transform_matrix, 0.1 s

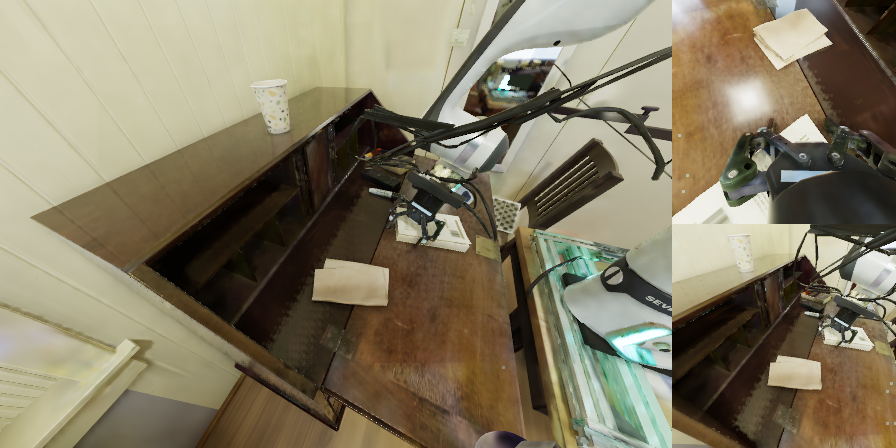R 443 -28 -2, 33 53 -78, 93 -34 16, 88. Camera 413 412 454, 35 -64 -69, -90 -44 -5
matrix: 0.179 0.927 0.329 0.443 0.778 -0.338 0.530 -0.028 0.602 0.161 -0.782 -0.002; gripper: 0.088

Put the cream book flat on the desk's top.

matrix: 0.193 0.928 0.320 0.441 0.776 -0.344 0.529 -0.026 0.601 0.147 -0.786 -0.003
